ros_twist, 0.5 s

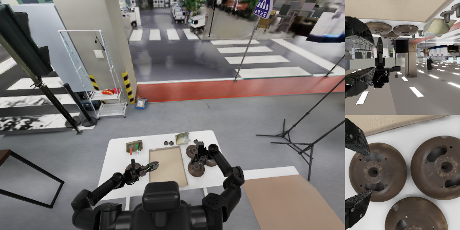R 431 -300 71, 0 0 -100, -7 -100 0, 72. L 411 49 181, 37 -93 0, 0 0 100, 45. Camera -67 -39 1278, 69 -4 -73, -5 -100 0

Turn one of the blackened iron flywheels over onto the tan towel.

right_twist: {linear: {x: -0.004, y: 0.004, z: -0.056}, angular: {x: 0.01, y: -0.01, z: 0.00}}
right_gripper: {position: 0.063}
left_twist: {linear: {x: 0.000, y: 0.000, z: 0.000}, angular: {x: 0.00, y: 0.00, z: 0.00}}
left_gripper: {position: 0.046}
